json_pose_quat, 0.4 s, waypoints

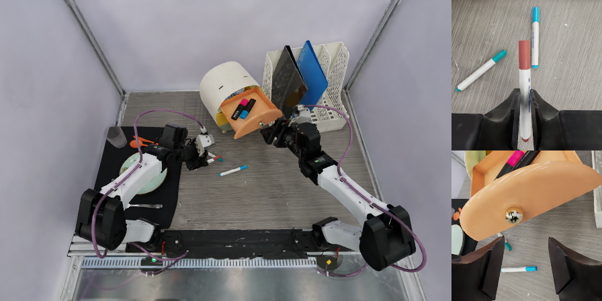R 349 -129 211, 86 43 -28, 26 -83 -50, 54. L 275 110 123, 26 -73 -63, -94 -34 2, 12. Camera -160 8 963, 50 3 -87, 0 -100 -3
{"right": {"position": [0.349, -0.129, 0.211], "rotation": [0.291, -0.799, 0.031, -0.525], "gripper": 0.054}, "left": {"position": [0.275, 0.110, 0.123], "rotation": [0.254, 0.742, -0.514, 0.348], "gripper": 0.012}}

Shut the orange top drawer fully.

{"right": {"position": [0.372, -0.110, 0.217], "rotation": [0.305, -0.785, 0.008, -0.539], "gripper": 0.056}, "left": {"gripper": 0.000}}
